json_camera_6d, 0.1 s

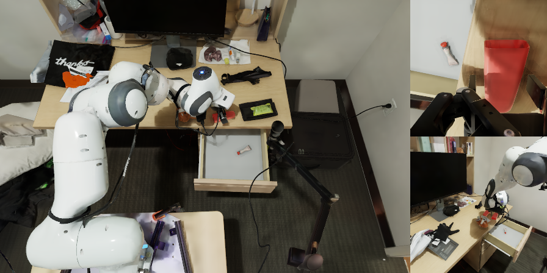R 89 -99 1242, 28 38 88, -24 -86 45, 63. Camera 1080, 0 -45 -89
{"arm": {"position": [0.089, -0.099, 1.242], "rotation": [-0.929, 0.336, 0.155, -0.238, -0.863, 0.446], "gripper": 0.063}}

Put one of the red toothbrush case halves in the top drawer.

{"arm": {"position": [0.089, -0.099, 1.242], "rotation": [-0.929, 0.337, 0.155, -0.238, -0.862, 0.447], "gripper": 0.024}}
